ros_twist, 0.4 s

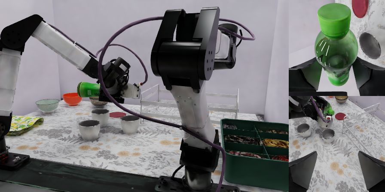R 278 -213 255, 57 81 -16, 82 -57 0, 86. L 397 105 154, 88 22 -41, -42 -1 -91, 57. Camera -545 -325 374, 94 27 -23, 27 -96 0

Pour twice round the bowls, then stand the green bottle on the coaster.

right_twist: {linear: {x: 0.000, y: 0.000, z: 0.000}, angular: {x: 0.00, y: 0.00, z: 0.00}}
right_gripper: {position: 0.086}
left_twist: {linear: {x: 0.108, y: 0.029, z: 0.034}, angular: {x: -0.52, y: -0.01, z: 0.01}}
left_gripper: {position: 0.017}
